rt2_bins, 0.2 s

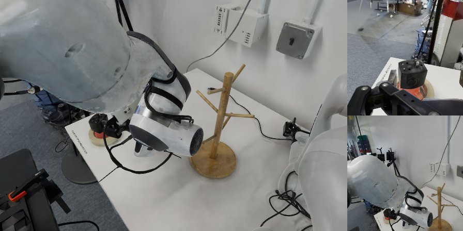R 475 136 148, -22 93 -29, 97 25 7, 87. Camera 297 -410 631, 46 58 -67, 78 -62 0

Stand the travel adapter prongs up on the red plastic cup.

0 128 129 127 128 127 128 0
